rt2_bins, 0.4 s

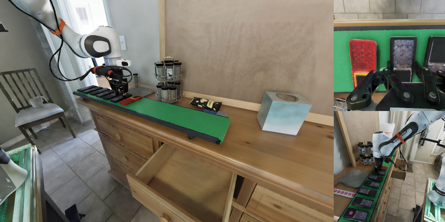R 534 107 58, 0 0 -100, -22 98 0, 53. Camera 250 -611 335, 59 66 -47, 73 -68 -4

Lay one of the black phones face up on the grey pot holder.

0 135 134 158 128 128 113 218
